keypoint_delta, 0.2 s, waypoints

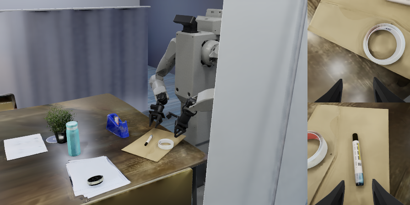R -5 814 1793, -31 61 -73, -92 0 39, 37. L 130 775 1589, -42 91 5, 10 0 100, 41. Base. Head 0 58. Camera 895, 0 34 94, 100 0 0

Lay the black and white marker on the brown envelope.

R499476503502500497493499501 L500500500501500505500500496 E500501
